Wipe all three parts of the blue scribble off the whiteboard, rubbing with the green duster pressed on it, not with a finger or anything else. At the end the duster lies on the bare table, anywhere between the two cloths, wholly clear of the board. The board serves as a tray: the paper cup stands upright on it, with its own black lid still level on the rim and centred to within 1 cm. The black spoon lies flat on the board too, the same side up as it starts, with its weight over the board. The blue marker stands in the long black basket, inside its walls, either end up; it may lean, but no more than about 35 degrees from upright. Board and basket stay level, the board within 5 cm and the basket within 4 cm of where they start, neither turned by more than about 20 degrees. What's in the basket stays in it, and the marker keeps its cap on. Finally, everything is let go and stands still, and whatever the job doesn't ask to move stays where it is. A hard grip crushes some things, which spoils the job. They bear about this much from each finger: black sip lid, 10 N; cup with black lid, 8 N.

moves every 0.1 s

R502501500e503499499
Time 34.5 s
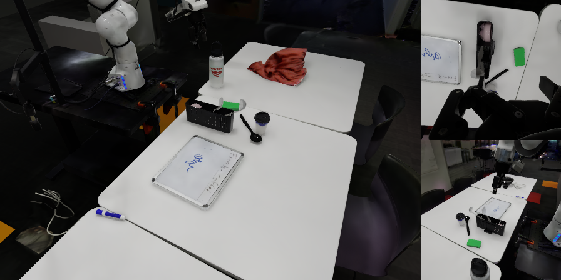C542 R490632559516599498534497594088e369533592

R508505501e511497495
R517512502500499501500e524493490
R529521503500498502500e541490485
R540531505500497504500e559489479
R550541507501496505500e577490475
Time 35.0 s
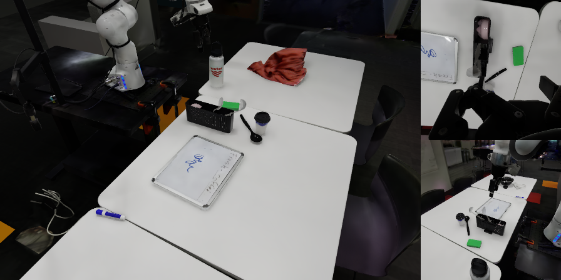C542 R496638560515599498532497595088e378531589

R557553510501496506500e591494473
R561565512500496506500e602502473
R561576515500496507500e608511476
R559585518500496507500e611521479
R555592521500496507500e610531484
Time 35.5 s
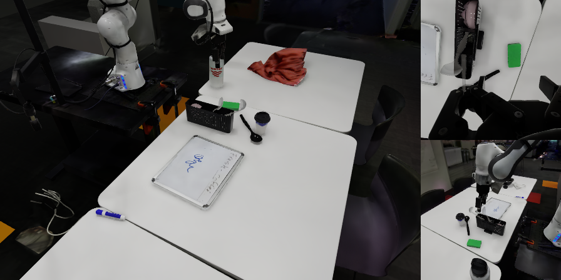C542 R514661567509600500525498597088e410533581

R549596523500496506500e605540489
R542596524500496506500e597547494
R533593522499496505500e586551498
R526586519499496505500e573551501
R519575516499497504500e559547503
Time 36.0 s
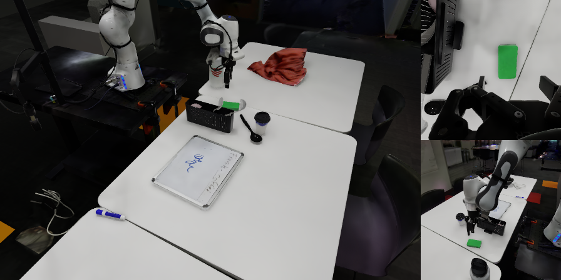C542 R524695577502600501519498598088e440547579

R515559512499498503500e545540504
R512540507e530528504
R509521501e516516503
R507507498
R505500497
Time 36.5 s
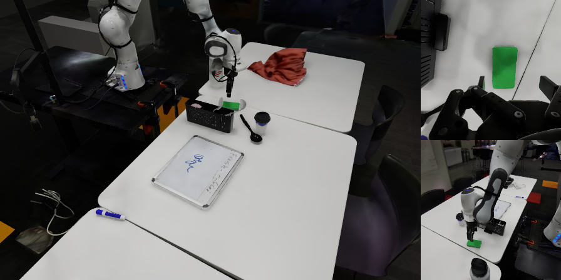C542 R527709580499600502517498599088e451556580

R504497497
R502498497
R500499498
hold
hold
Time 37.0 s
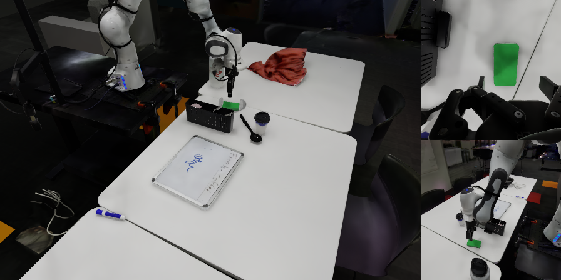C542 R528708579500600500517500598088e451557580

hold
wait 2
R499509500
R500519500
R501533500
R504544500
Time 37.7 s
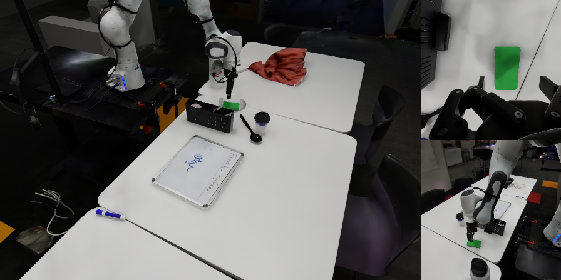C542 R526712579499600500517500598088e453559580

R506548500
R508549501
R508543501
R509537500
R508525500
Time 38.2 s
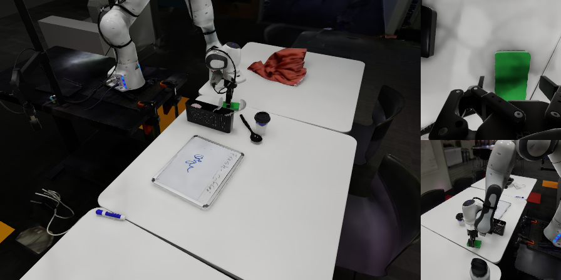C542 R526727579498600500517500598088e460569580

R508514500
R507507500
R506503500
R504502500
R503503500
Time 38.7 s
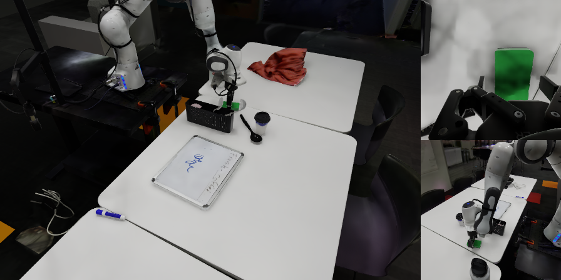C542 R528729579499600500517500598088e462571580

R502503500500500499460
R502503500500500499460
R501502500500500499460
R501501500500500500460
R500500500500500500460
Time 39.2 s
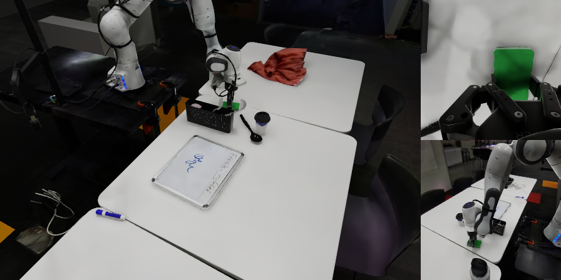C542 R528730579500600500517500598051e462572580

R500499500500500500460
R499500500500500500460
R499499500500500500460
R499490500500500500460
R499480500
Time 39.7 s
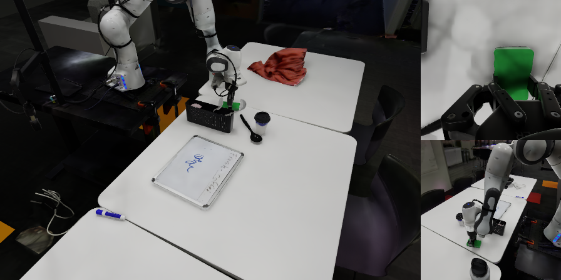C542 R529729579500600500517500598049e462571580

R499470500
R498461500
R494466501
R490474501
R487483502
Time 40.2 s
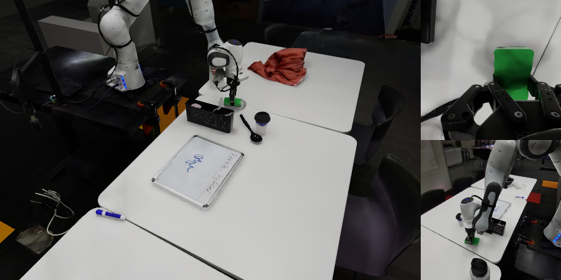C542 R531722579502600500517500598049e459567580

R487489502
R488492502
R491492501
R495493501
R498495501
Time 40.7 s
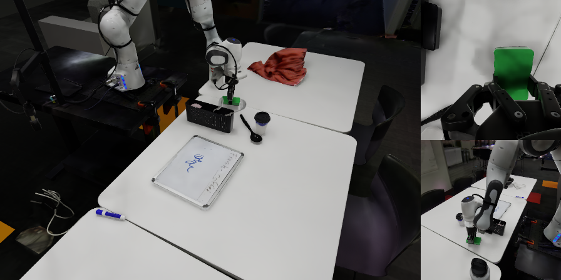C542 R528720579500600500517500598049e458565580

R499497501
hold
R501502501
R501502501
R502502501
R502502500
R502502500
R502502500
R502502500
R502502500
R496495495500504500490
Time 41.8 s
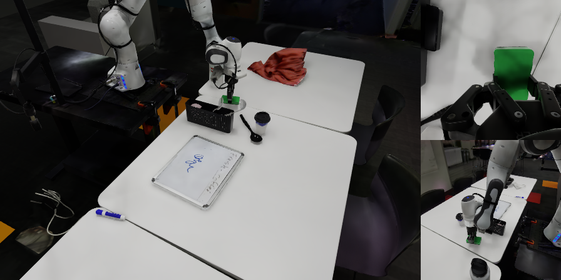C542 R528719580500600500518500598049e457563580

R490488491500508500490
R478474482500515500490
R466460475500521500490
R455448467500525500490
R448441464500527500490
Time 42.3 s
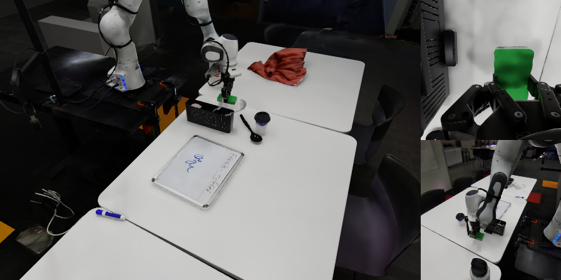C542 R521712572500600500538500592049e451556579

R442440460500527500490
R440443459500526500490
R445452462501522500490
R451461466501518499490
R457468469501515499490
